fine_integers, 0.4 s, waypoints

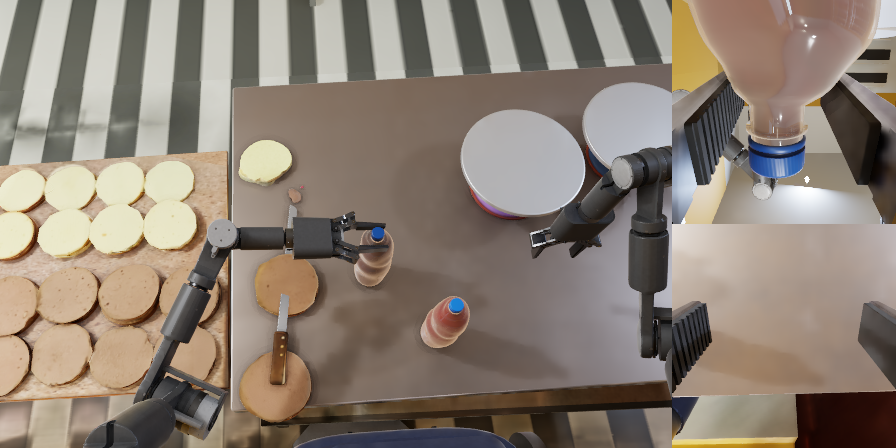R 456 -420 230, -4 1 -100, -3 -100 -1, 75. L 509 -51 247, 2 -98 -17, 100 3 -1, 43. Camera 67 58 1326, 41 -1 -91, -5 -100 -1
45583,-41996,22986,-31312,502,620,7469,50863,-5141,24707,13126,13538,-11101,4253

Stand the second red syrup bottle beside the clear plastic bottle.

45573,-41975,22989,-31309,502,598,7469,50819,-5059,25953,13249,13553,-11114,0
